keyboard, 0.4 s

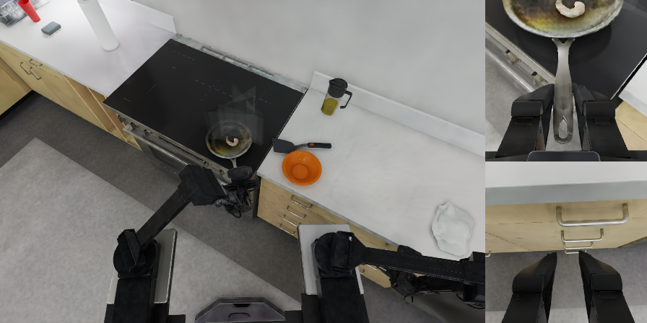R 572 1154 166, 33 79 52, 85 -1 -52, 23. L -39 1025 486, -15 53 84, 98 0 18, 20. Camera 1269, -1 88 47, 100 2 0

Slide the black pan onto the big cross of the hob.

R> x1 L> a30 w64 e3 x20
